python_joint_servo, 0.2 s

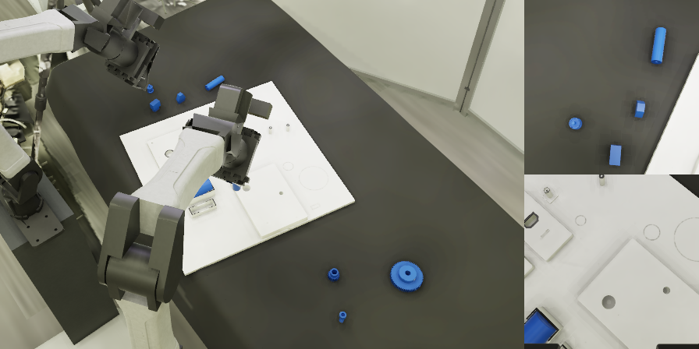R joints 33 99 80 -41 1 3, 330 -33 120, 43 25 -87, 50 -87 0, 13. L joints 9 82 59 -34 -4 -4, 325 310 111, 54 16 -83, 25 -97 -2, 31. Camera -62 -598 1098, 37 45 -81, 78 -63 0
right.servo_j([0.582, 1.721, 1.388, -0.715, 0.025, 0.057])
right.gripper.move(0.013)
left.servo_j([0.152, 1.425, 1.033, -0.587, -0.070, -0.072])
left.gripper.move(0.031)

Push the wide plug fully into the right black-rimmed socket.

right.servo_j([0.664, 1.802, 1.457, -0.739, 0.037, 0.063])
right.gripper.move(0.000)
left.servo_j([0.252, 1.500, 1.045, -0.557, -0.009, -0.012])
left.gripper.move(0.030)
